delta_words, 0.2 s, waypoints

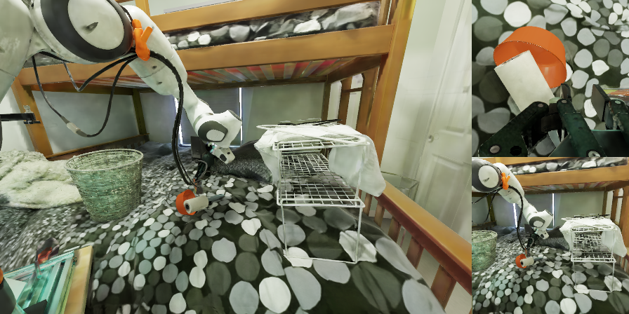R -191 327 753, -55 81 19, -23 -37 90, 29. Camera 491, -1 30 96, 100 4 0

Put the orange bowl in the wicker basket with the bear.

R left 18 down 41 away 7 ccw 1 tipleft 1
